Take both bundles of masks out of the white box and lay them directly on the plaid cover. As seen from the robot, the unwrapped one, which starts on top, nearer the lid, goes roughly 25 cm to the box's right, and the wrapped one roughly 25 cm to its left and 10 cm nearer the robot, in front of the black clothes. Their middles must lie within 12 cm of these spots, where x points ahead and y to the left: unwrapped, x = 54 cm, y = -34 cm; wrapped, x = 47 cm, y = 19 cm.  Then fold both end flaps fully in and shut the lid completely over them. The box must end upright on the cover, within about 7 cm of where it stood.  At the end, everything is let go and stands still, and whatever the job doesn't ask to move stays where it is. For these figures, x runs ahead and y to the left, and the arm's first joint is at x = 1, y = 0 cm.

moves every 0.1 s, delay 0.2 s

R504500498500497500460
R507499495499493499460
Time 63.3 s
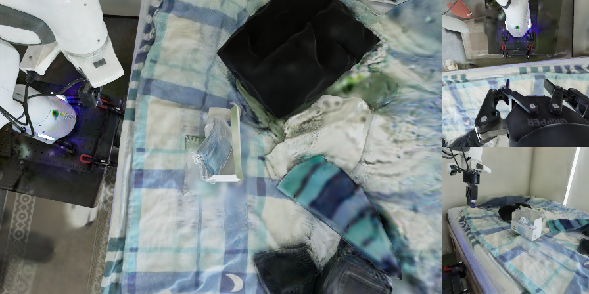C583 R428674309480597488518515597087e322601319

R515498490498486498460
R522497486497480497460
R527496483496476497460
R530496481496474497467
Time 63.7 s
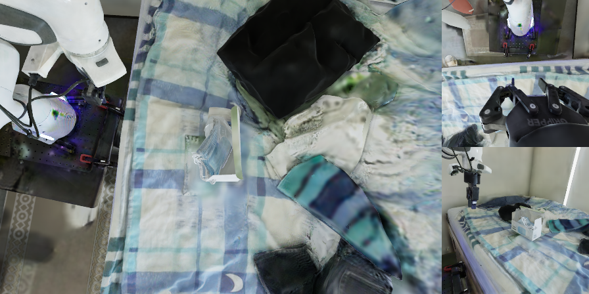C583 R431674307483597485509516598054e322601318

R532495481497472497477
R533494480497472497487
R533493480497472498500
R533493481496472497500
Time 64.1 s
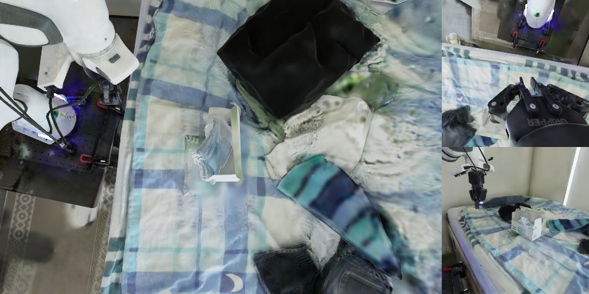C583 R439674302491597478484520597021e324600317

R533493481496472497500
R533494481496471497500
R533494481496471497500
R532494481496471497500
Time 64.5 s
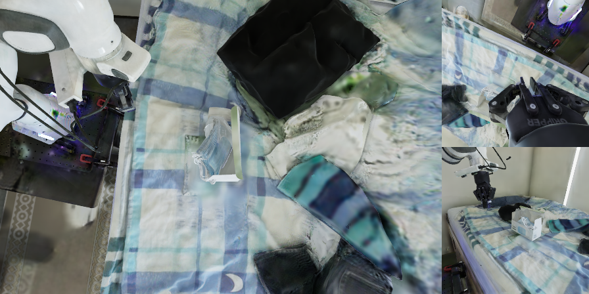C583 R448673297501596473459524588021e327599314

R532494481496472497500
R532495482496472497500
R532495482496472497500
R531496482496471497500
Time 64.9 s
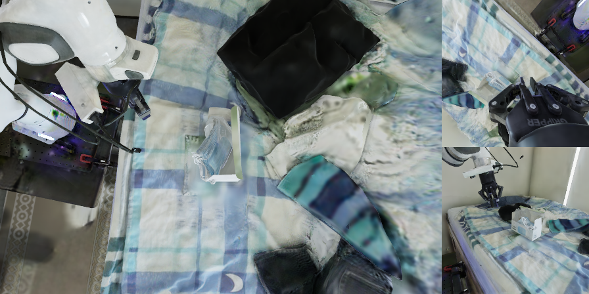C583 R457672291511595472437529572021e329598312

R531496482496471497500
R531496482496471497500
R531496482496472497500
R531495482496472497500
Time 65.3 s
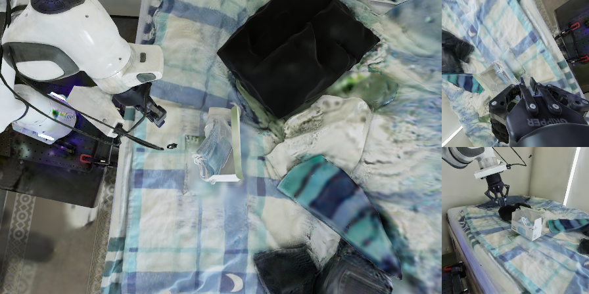C583 R465671286522594473421533551021e331597309

R533496482495472496500
R534497481495472496500
R534502482496475497500
R531506483496478497500
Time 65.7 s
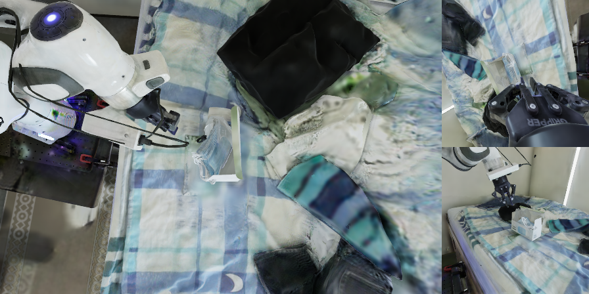C583 R474671281532592478411538527021e334597305

R529508486497482498500
R525507490498486498500
R520507493499491499500
R517506496500494499500
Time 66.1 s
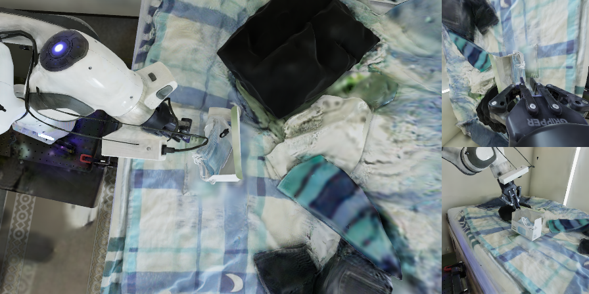C583 R481674277538591481409540508021e339596303

R514505497500496499500
R513504498501496499500
R512504498501497498500
R511504497501497498500
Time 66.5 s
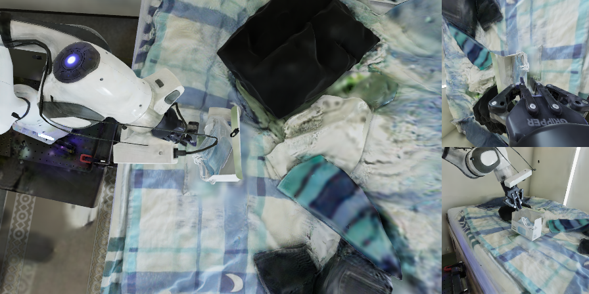C583 R483677276538591481408540504021e343595302

R510503497
R508502499
R507500500
R506498500
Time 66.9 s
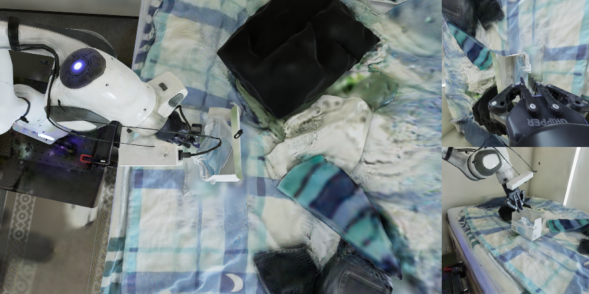C583 R485679275539590482408540503021e345595302

R505497500
R505496500
R505496500
R504497500
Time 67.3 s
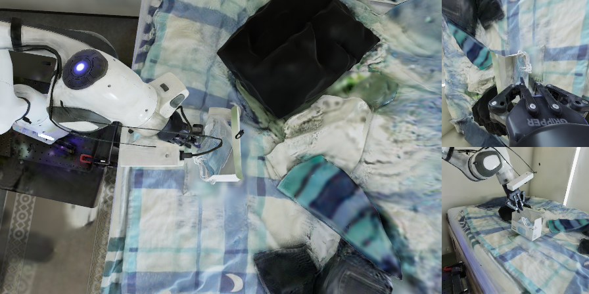C583 R485679275539590482409540503021e345595302

R503498500
R502499500
hold
hold
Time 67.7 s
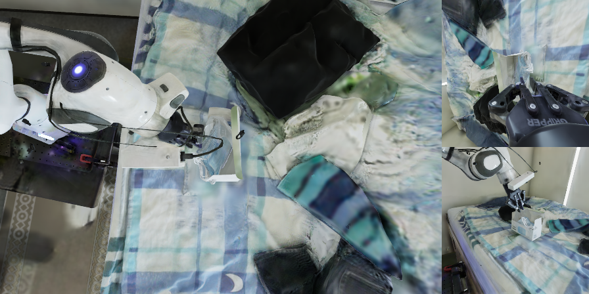C583 R486678275540590483409541502021e345595302

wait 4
R506507500
R512515501
R516525498
R518532496
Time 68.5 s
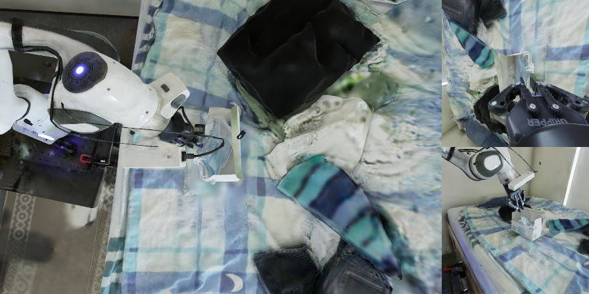C583 R487679275541590484409542502021e348595302

R514526495
R510519496
R507511497
R504505499
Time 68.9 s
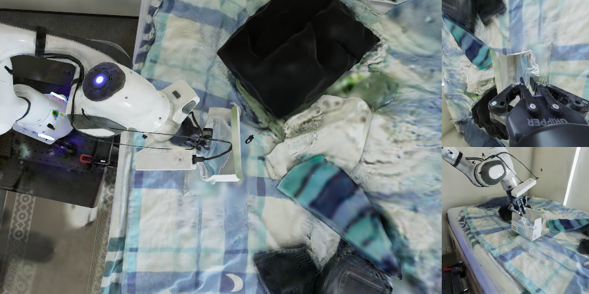C583 R492688274540590483409541502021e354595302

R502502499
R501500500
hold
R503499500
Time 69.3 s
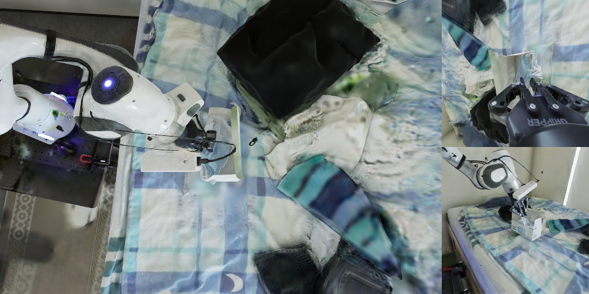C583 R493689274540590483409541502021e357595303

R504499500
R507499500
R509499500
R510501499
R510503498
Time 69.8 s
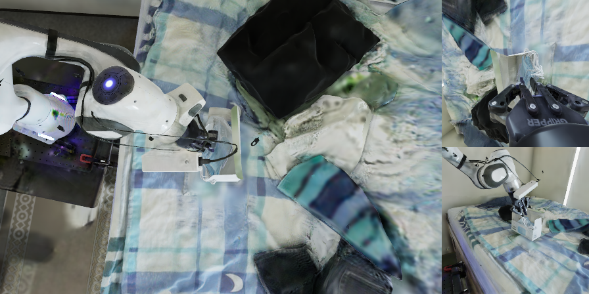C583 R494688274541590483409542502021e358595303

R509507498
R508509498
R506509498
R505509498
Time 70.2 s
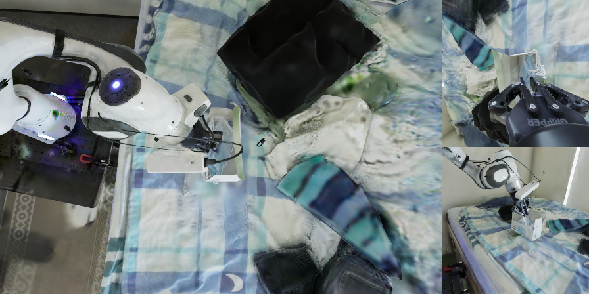C583 R497689274540590483409541502021e361595303

R504509498
R504508498
R502506499
R501504499
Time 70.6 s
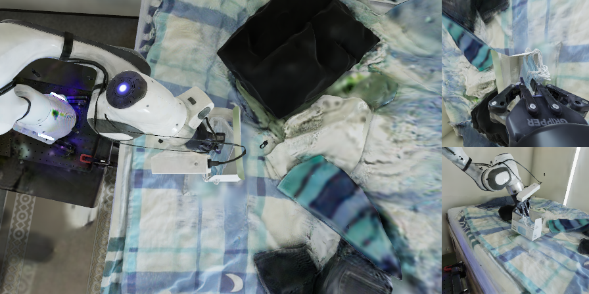C583 R498692273540590483409541502021e363595304

R500502500500500500478
R500501500500500500478
R500500500500500500481
R500500500500500500491
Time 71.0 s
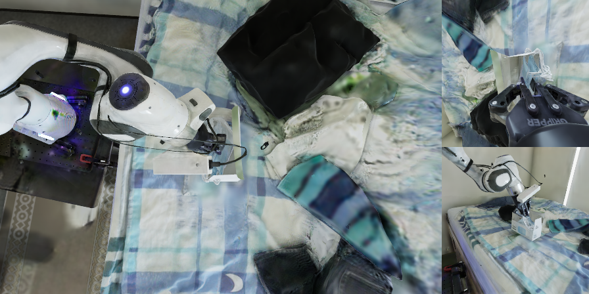C583 R498693273540590483409541502009e364596304

R500500500500500500493
R500500500500500500494
R500500500500500500494
hold
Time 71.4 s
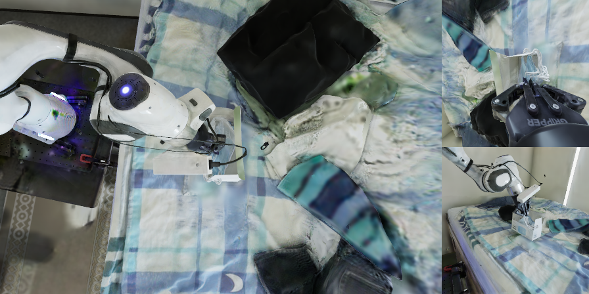C583 R498693273540590483409541502005e364596304

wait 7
R496489500
R492479500
R483459501
R474442501
R466428502
R461421502
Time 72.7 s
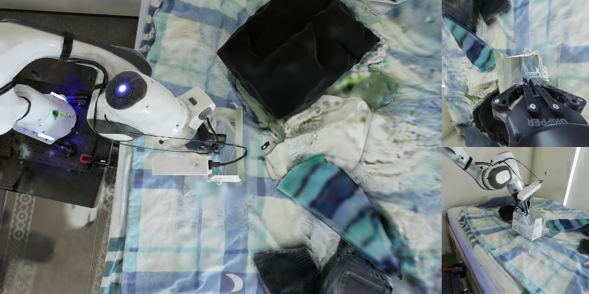C583 R498686272541590484409542503005e359595303

R456421498499501501494
R454425493499503500494
R456445479500506498495
R458464468500509496495
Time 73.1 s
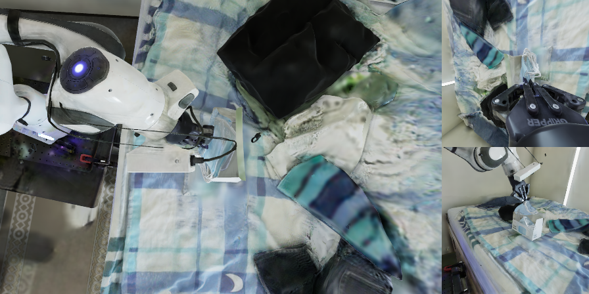C583 R490663273542590485410543503005e346595301

R460480460501511495495
R469493470500509497495
R470500469501510497495
R472503467501511495495
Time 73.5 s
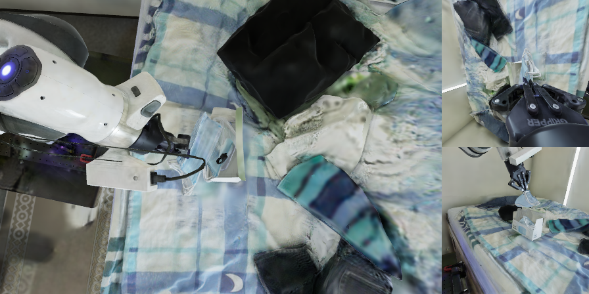C583 R481652263546588484413548511005e335597300

R471504461502513493495
R474504468501511494495
R473503468502512493495
R473502467502513492495
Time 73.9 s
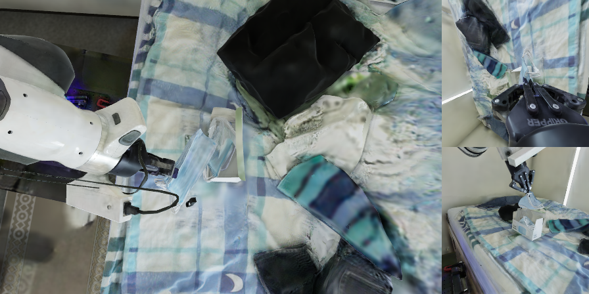C583 R476653252548586482416551520005e331598300

R471502462502514491495
R475502470502511493495
R474503470502511493495
R474503469502512492495
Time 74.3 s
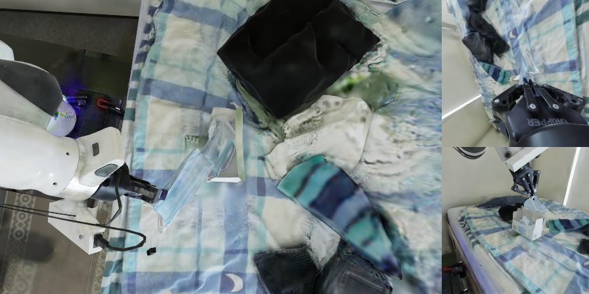C583 R470653241553583480423556531005e327599300

R472503464503513491495
R476503472502511493495
R476506472503511493495
R477509471503511493495
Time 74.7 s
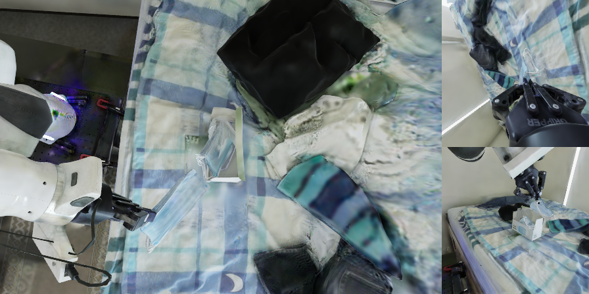C583 R465654230556579477431561540005e324600300

R476512466503512492495
R480511474503510494495
R481516475503510494495
R484521476503510494495
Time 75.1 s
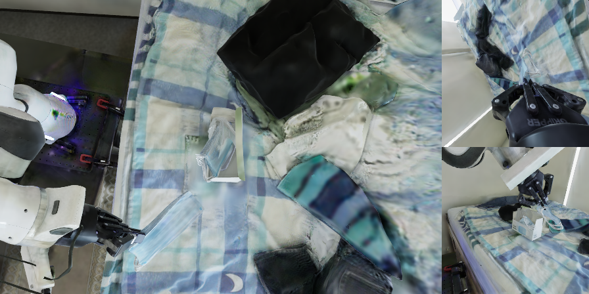C583 R459656220559576473440564547005e322601299

R483527471504511493495
R486523478503509495495
R490529481503507496495
R494533484502505496495
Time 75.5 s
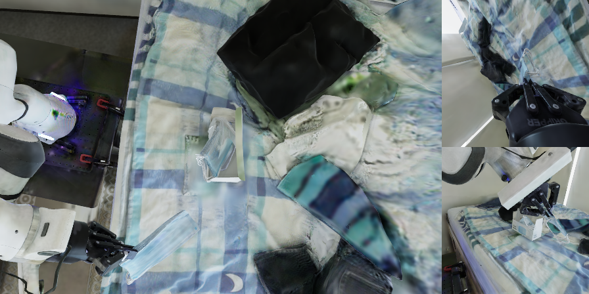C583 R455662211561573470448566555005e322601298

R496540482502505496495
R498533487501503497495
R500535491
R502537494500501499495
